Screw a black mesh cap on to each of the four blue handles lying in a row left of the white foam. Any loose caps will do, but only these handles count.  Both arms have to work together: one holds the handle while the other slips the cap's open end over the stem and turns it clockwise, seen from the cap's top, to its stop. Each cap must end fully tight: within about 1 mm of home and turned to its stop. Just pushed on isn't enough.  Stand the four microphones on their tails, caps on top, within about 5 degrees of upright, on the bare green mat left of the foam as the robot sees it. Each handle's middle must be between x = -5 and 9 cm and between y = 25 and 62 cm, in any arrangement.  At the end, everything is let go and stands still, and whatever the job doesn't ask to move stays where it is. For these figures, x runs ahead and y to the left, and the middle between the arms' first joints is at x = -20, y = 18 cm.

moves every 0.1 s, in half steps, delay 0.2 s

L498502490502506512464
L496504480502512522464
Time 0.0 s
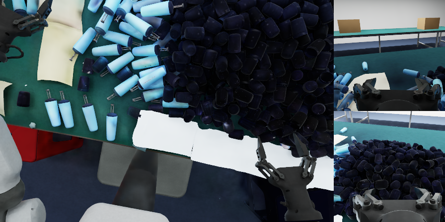C597 R569632220494557582600497509090e556567070 L424631311545525586588500453090e402630162

L492506459505522546475
L491508443508532566492e378448468
L491508429510540575500e363430467
L493514420510544584500
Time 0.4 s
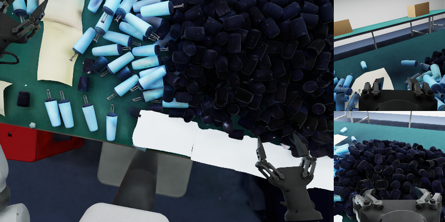C597 R569632220494557582600497509090e556567070 L422632305547535581579523444055e391625159

L493512418510546586500
L495510418510546584500
L493512420510546584500
L497512419509548582500
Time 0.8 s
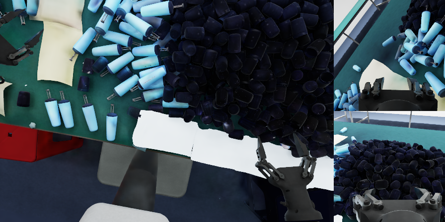C597 R569632220494557582600497509090e556567070 L418635292543555571538560430055e367611154

L511512427513554571500
L524516432516562562500
L536522444515574548500
L550522454513584536500
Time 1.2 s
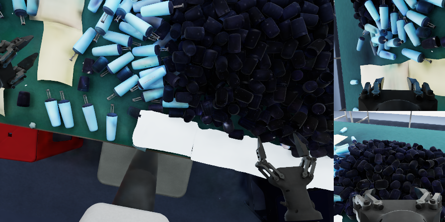C597 R569632220494557582600497509090e556567070 L417637276528571564464570438055e348588154

L544524463514586532500
L544526465514586530500
L541528470514586530500
L543526469514586530500
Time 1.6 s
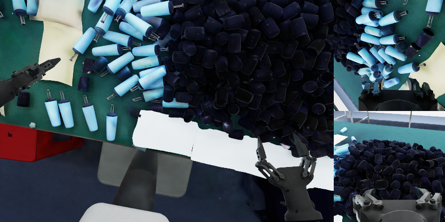C597 R569632220494557582600497509090e556567070 L428641266545574550420559485055e340571159

L543526467514586532500
L545526469514588532500e510350681
L550528462514590530500e552326710
L554532453512590530500
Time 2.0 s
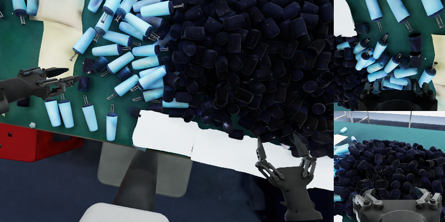C597 R569632220494557582600497509090e556567070 L439645259553581526420538547055e338553183

L561538437510588529500
L577534433511590526500
L582534428511590524500
L586532427510590522500
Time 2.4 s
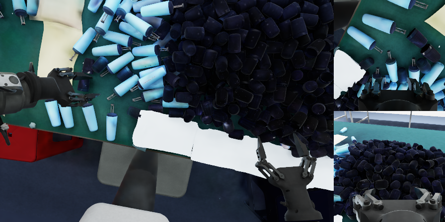C597 R569632220494557582600497509090e556567070 L453652248544590501462517591055e357526222

L579532432508584523500
L574528437508578521500
L553520457507554515500
L536514473504532509500
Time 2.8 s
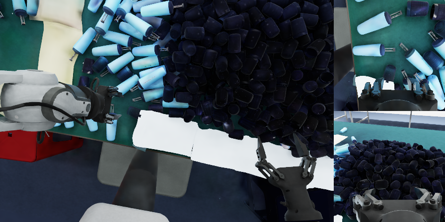C597 R569632220494557582600497509090e556567070 L469658233523596486523509597055e389519247

L515508491501514504500
L506502499e518494501
Le508492499
hold
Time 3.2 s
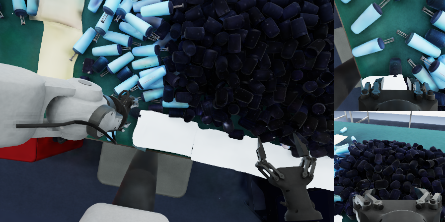C597 R569632220494557582600497509090e556567070 L475661228514598484542509590055e406519252

hold
hold
L500514502498498500500
L500530500496498499500
L499554496492496500500
